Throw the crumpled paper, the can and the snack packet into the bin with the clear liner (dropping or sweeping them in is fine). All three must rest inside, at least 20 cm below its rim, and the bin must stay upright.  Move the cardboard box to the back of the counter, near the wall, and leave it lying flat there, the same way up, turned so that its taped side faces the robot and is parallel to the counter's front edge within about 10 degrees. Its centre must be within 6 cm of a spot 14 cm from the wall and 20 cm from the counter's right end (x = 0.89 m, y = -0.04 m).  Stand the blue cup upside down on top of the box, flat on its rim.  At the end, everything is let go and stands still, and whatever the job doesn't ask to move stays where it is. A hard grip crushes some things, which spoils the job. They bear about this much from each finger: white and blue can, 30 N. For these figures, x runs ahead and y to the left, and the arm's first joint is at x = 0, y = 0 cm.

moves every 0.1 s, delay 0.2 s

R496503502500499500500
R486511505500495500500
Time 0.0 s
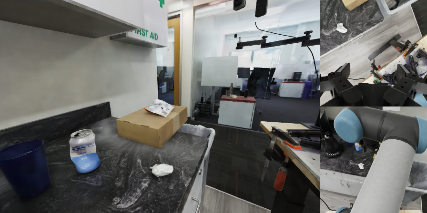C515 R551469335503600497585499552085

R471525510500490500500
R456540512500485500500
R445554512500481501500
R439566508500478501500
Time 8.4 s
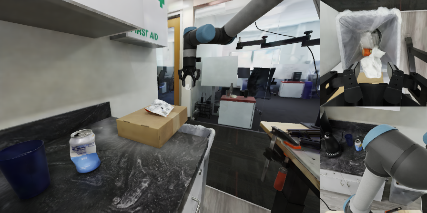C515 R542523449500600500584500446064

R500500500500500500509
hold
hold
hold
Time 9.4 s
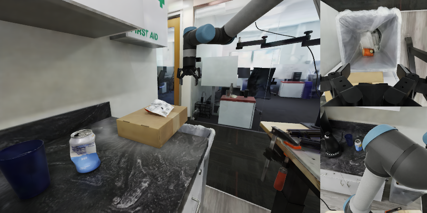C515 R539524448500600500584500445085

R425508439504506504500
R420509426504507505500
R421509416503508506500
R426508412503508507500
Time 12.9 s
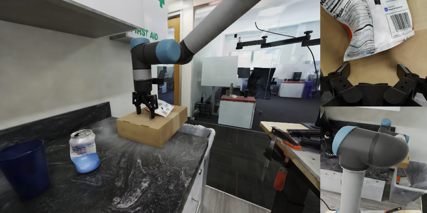C515 R482548387500600500572500431085

R551499581500488500500
R560499585500487500500
R564499581500487500500
R562500571500488500500
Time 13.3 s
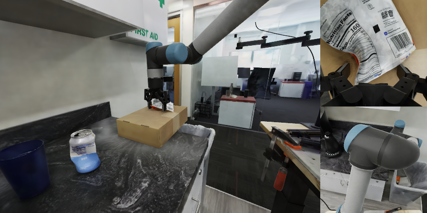C515 R502547418500600500582500443085

R553500555500491500500
R535500535500494500500
R517500516
R504500504
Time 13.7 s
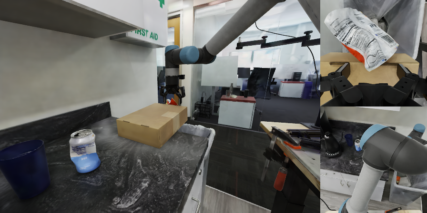C515 R519547436500600500588500452085

hold
hold
hold
hold
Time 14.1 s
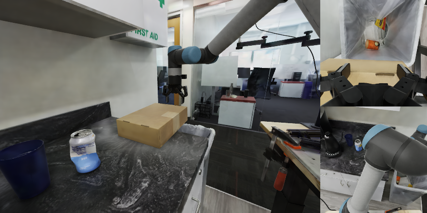C515 R519547437500600500588500453085

hold
hold
hold
hold
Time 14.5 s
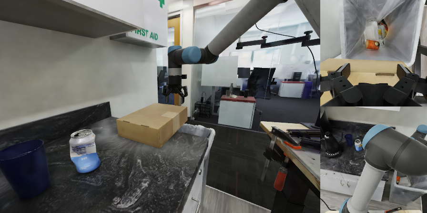C515 R519547437500600500588500453085

hold
hold
hold
hold
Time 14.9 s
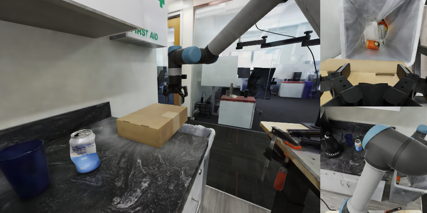C515 R519547437500600500588500453085

hold
hold
hold
hold
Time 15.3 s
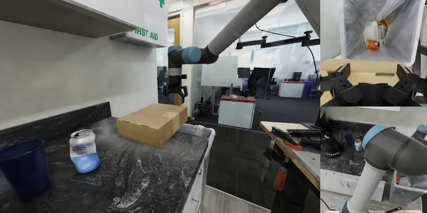C515 R519547437500600500588500453085

R497500498500499500500
R488498492501494501500
R473496482502486502500
R459494470504477504500
R447491458505470505500
R439489448507465506500
R432486437508460506500
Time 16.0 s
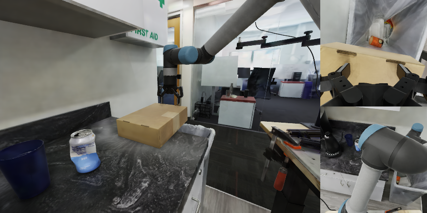C515 R504546425495600504598506481085

R430484427509457506500
R430482418510454506500
R433481411510453507500
R438481406511453507500
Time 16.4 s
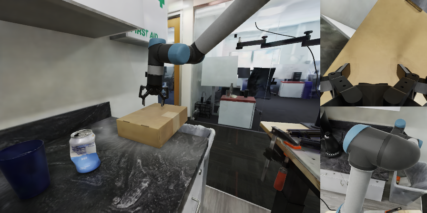C515 R479541400484598510593511536085

R444480403511454507500
R452480402511455507500
R460480405511458507500
R468482411510462507500
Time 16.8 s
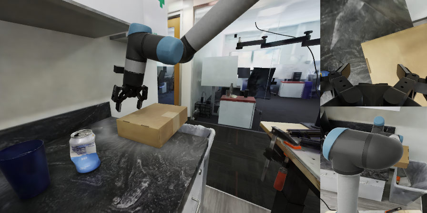C515 R461536370472595510562510578085

R475483421509467507500
R482485433508472506500
R488488449506479504500
R494491467504487503500
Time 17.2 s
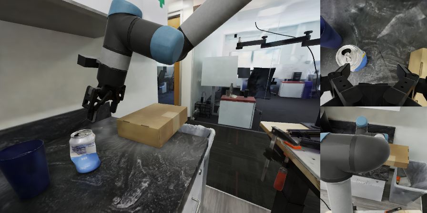C515 R451531341461592506523503597085

R498494484501495501500
R500495494
R500496497
R500496498
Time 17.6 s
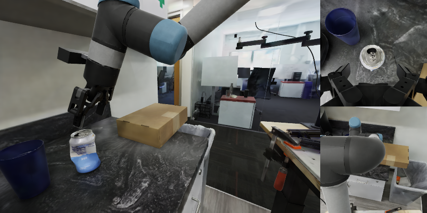C515 R450530333459591505512500599085

R500496498
R500497498
hold
hold
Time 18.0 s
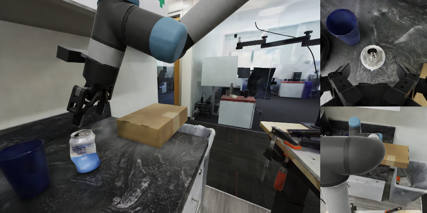C515 R450529333459591505512500599085

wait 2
R492516501
R477547501
R471561501
R481542500
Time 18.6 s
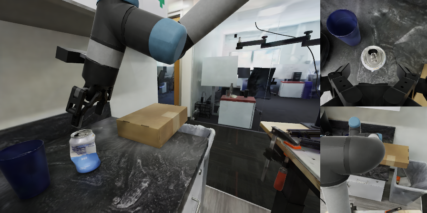C515 R445538333458591505512500599085

R494515501
R500502501
R500502501
R500502501
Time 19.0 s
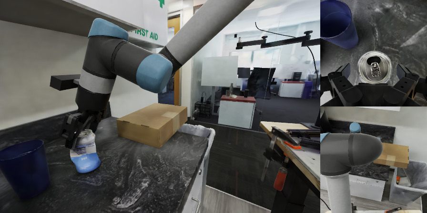C515 R442544333458591505512500599085

R500502501
R500502501
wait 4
R499500500500500500477
R499500500500500500477
R500500500500500500480
hold
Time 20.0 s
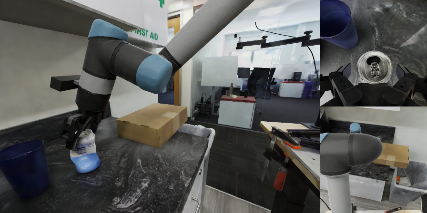C515 R442544333458591505512500599067

hold
hold
R504491500
R506481500
R512465504
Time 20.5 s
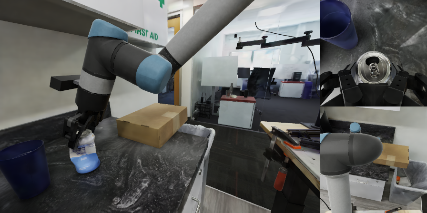C515 R442544333458591505512500599062

R515456507
R519452514
R520454518
R519460520
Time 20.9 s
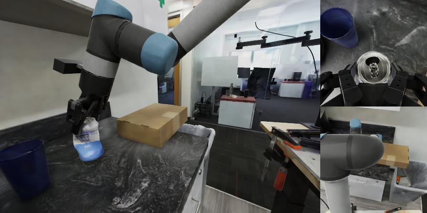C515 R447531335459591505512500599062

R518464520
R511478512
R505489505
R500497499
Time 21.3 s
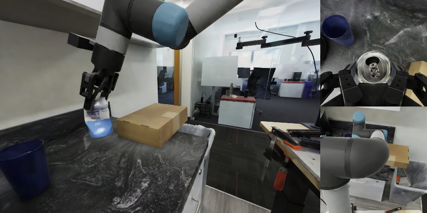C515 R453519343459591505512500599062

R500498499
R500498499
R500498499
R500498499
R500498499
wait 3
R503500509
R511500535502500499500
R525500573505501497500
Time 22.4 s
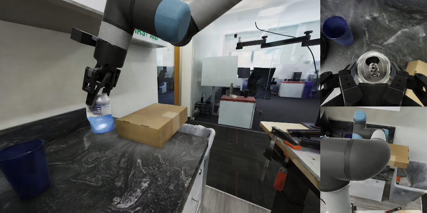C515 R453518343458591505512500599062

R542500608507502494500
R562501632507503492500
R546501590504502494500
R558500594504502494500
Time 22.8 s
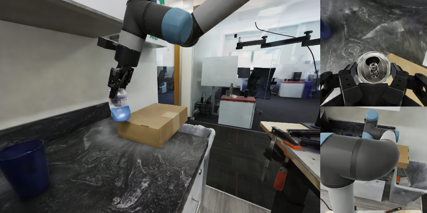C515 R469519381465593512514492599062

R577499604504502493500
R569499593504502494500
R577499584502502493500
R589500583502501492500
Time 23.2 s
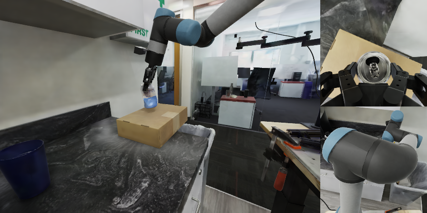C515 R491518412472595517515487598062

R580500573501501494500
R574499558501501495500
R574499550500502495500
R588499555500502494500
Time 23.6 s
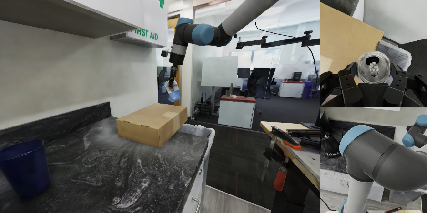C515 R515519434478596518515485598062

R557499533500501496500
R526499514
R507500504
R502500501
